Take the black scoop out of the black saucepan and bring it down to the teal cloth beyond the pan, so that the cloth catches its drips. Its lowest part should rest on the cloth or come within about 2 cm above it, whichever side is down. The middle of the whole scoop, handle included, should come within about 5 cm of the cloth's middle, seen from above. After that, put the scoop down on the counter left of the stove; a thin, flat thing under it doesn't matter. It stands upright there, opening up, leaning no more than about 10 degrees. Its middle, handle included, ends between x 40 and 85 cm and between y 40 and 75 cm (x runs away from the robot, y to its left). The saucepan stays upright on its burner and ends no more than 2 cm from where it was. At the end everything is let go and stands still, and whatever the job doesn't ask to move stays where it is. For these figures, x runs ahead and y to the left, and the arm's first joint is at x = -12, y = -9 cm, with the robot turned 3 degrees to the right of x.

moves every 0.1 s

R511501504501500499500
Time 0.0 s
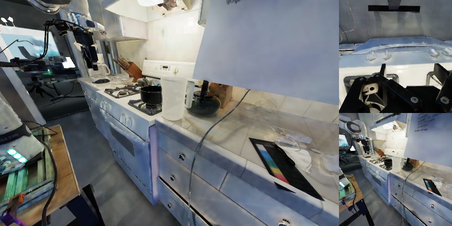C528 R400524402497600498426499567087e321443315

R521502507502500498500
R539504513505499496500
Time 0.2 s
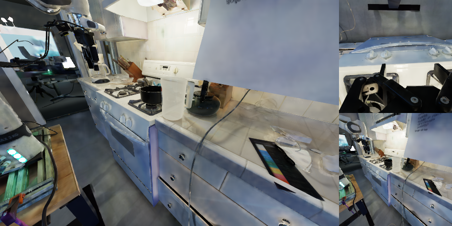C528 R402524404498600500426499568087e322443316

R555505517506499494500
R570505521507498493500
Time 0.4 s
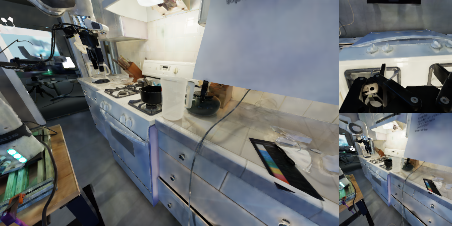C528 R409526406501600504426498568087e324442318

R580505524507498492500
R586506526507498491500
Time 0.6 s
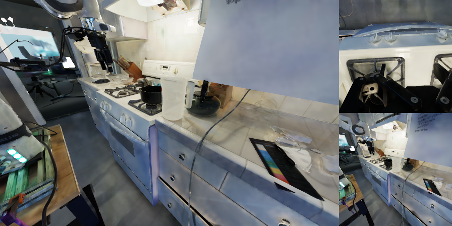C528 R419526409505599509426498568087e329440322

R589506527507498491500
R590507528507498491500
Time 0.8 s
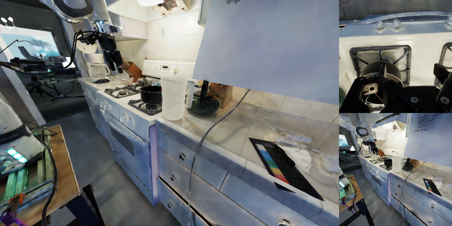C528 R431528413510599513426499567087e335439327

R589507529507497491500
R587506530508497492500
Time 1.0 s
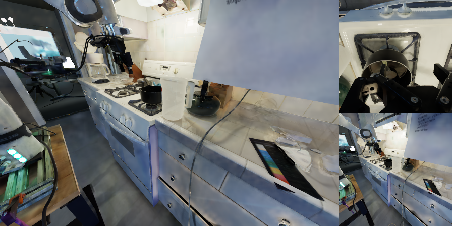C528 R443529416515598516426500567087e341439333

R585506532509497492500
R578504529508498493500
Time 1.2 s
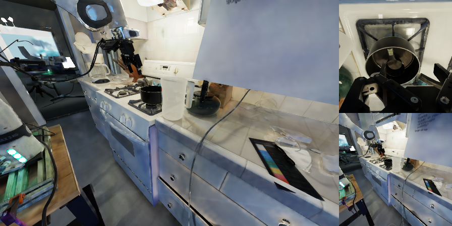C528 R454530420518596521425500566087e348439339

R571504527507498493500
R558502522506498494500
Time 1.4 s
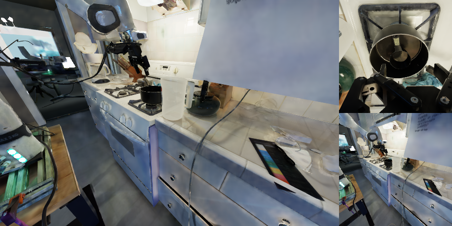C528 R464532423521595524425500566087e353440343

R548500519505498495500
R533498513504498497500
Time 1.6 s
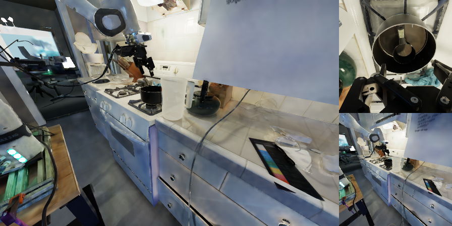C528 R469533425523594525425500566087e357441347

R521496509503499498500
R514495506
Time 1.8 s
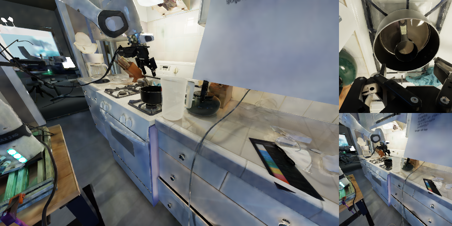C528 R471533426523594526425500566087e358442348

R510494504
R508494504
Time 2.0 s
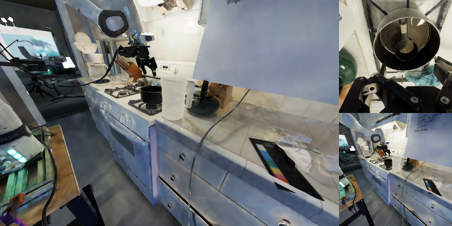C528 R472532426523594526425500566087e358442348

R508495503
R507497502
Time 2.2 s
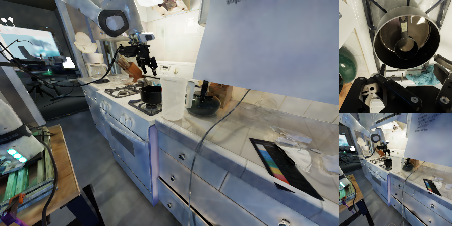C528 R473531427524593527424500565087e359442348

R505499501
R503500501
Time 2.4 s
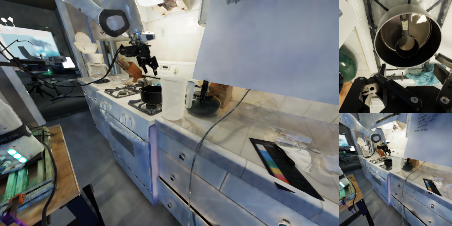C528 R473531427524593528424500565087e359442349

hold
hold
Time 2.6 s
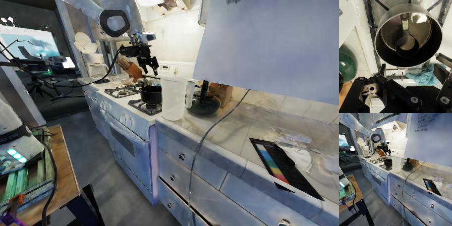C528 R474531427524593528424500565087e359442349

hold
hold
hold
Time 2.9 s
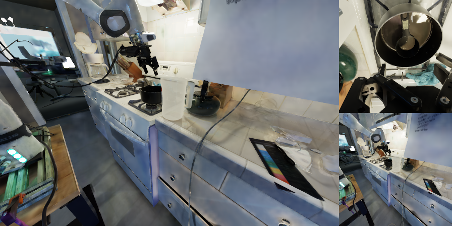C528 R474531427524593528424500565087e359442349

R497510499497497502465
R495520499495494504465
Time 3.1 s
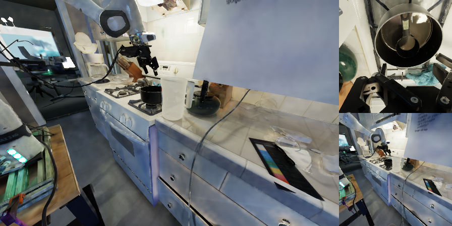C528 R474532427524593527423501564080e360442349

R492537498491489507468
R489549497488486510478
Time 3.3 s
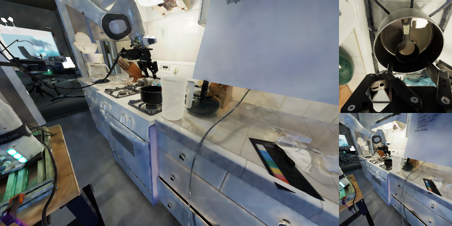C528 R473538426520595525420501560061e361443351

R491554498489488509488
R493554499491491508500
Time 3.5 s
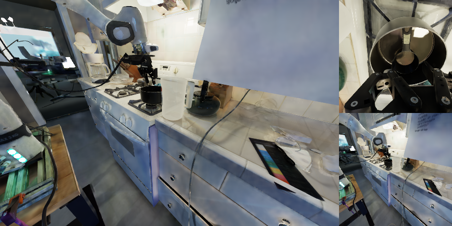C528 R472546426515597521416501555053e365445354

R495552500494494505500
R496550501497497504500
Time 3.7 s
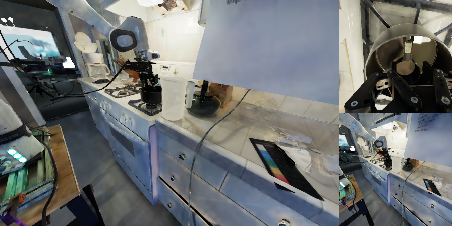C528 R471554425512598518415501552053e368447357

R498541502
R498535502
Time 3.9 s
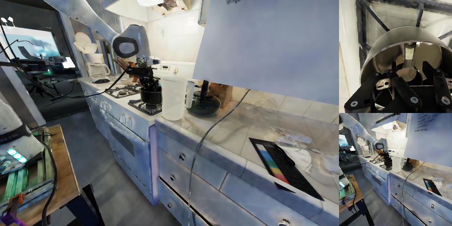C528 R471560426511598517414500552053e370448359

R498527501
R496522500
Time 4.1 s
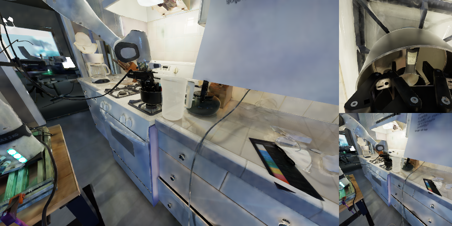C528 R472565426510598517414500552053e372450361

R495514499
R495507499
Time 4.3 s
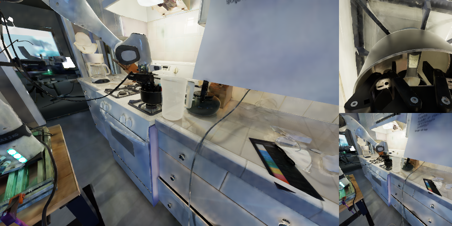C528 R472567426510598517414500552053e373451362

R494503499
R494500499
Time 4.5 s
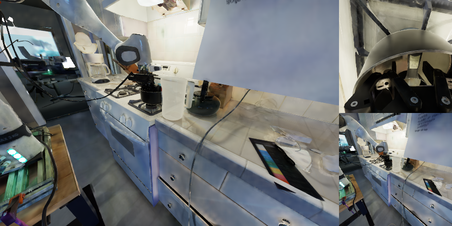C528 R472568426510598517414500552053e373451362

R494500499
R493500499
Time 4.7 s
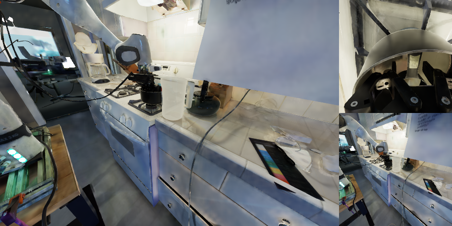C528 R472568426510598517414500552053e373451362

R494500498
R494499498
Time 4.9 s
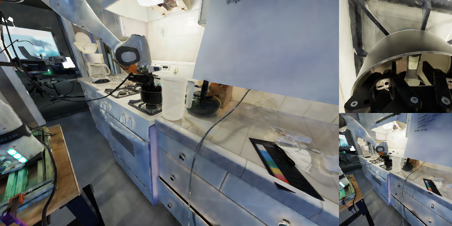C528 R471569426510598517414500552053e373451362

R495498498
R496497498
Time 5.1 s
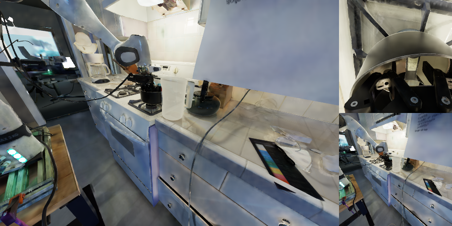C528 R471569426510598517414500552053e373451362

R497497499
R499498499
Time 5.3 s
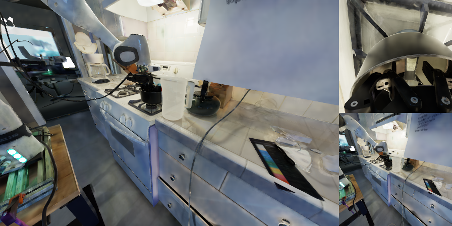C528 R470568426510598518414500552053e372450361

hold
hold
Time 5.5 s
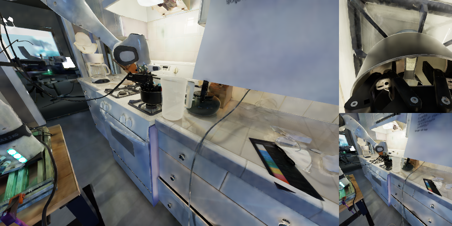C528 R470568426510598518414500552053e372450361

hold
hold
R501501501499499500460
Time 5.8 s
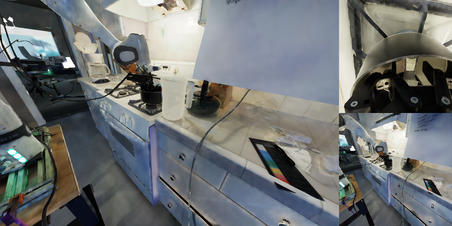C528 R470568426510598518414500551051e372450361

R501501501499499500460
R501501501499500500460
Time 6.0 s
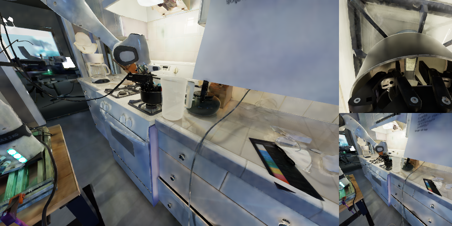C528 R470568426510598518414500551035e372450361

R501501500499500500460
R501501500499500500470
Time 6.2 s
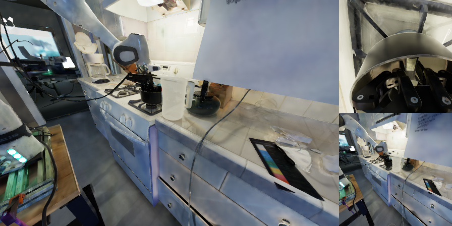C528 R470568426510598518414500551027e372450361

R501501500499500500474
R501489500499500500474
R501477500499500500474
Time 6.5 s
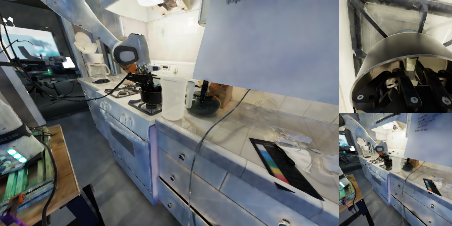C528 R470567426510598518414500551027e372450361

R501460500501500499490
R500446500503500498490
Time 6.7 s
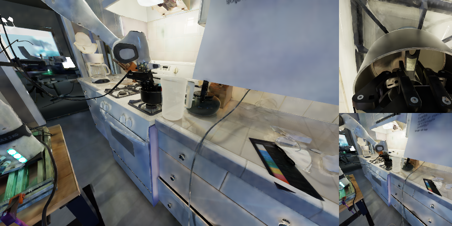C528 R471563427512597519414500551027e371449360

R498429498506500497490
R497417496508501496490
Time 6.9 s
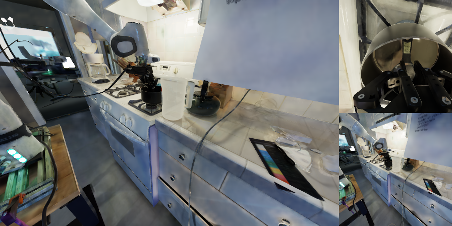C528 R472553428514596522414501551018e367447357

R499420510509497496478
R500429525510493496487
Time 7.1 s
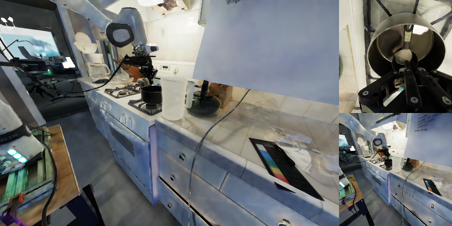C528 R472541429518594527413502550003e363444353

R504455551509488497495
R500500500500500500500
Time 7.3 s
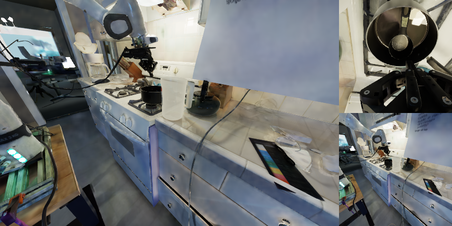C528 R472533434519593532411503546000e362443352

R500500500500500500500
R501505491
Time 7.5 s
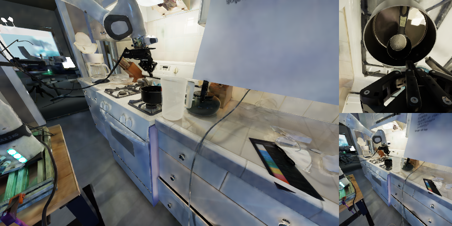C528 R472534434519593532411502546000e362444352

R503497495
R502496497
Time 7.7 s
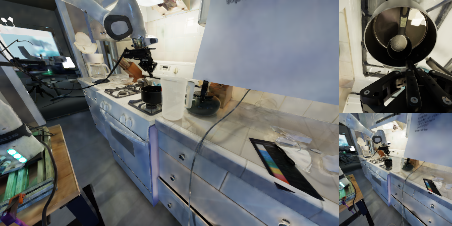C528 R472534434519593532411502546000e362444352

R502496497
R501506494498502501540
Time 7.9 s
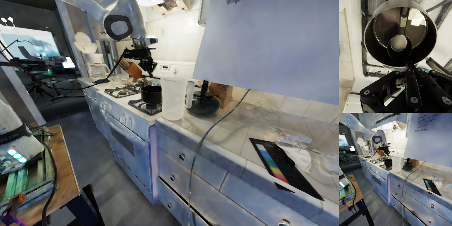C528 R472534433519593532411502546002e362444352

R501517491496504503540
R499533487492507505540
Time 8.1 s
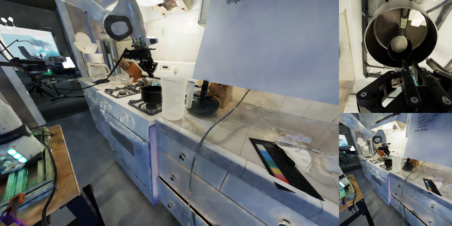C528 R472536433518593531412502547017e362444352

R498548484489509508540
R498556486490508507531
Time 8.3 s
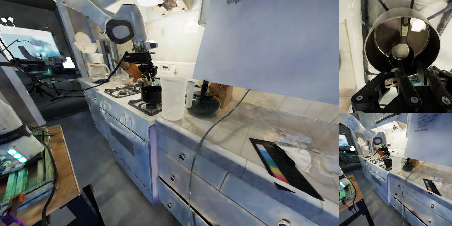C528 R471542430516595526413501550035e364445354

R499558488492506506522
R500555492495504504513
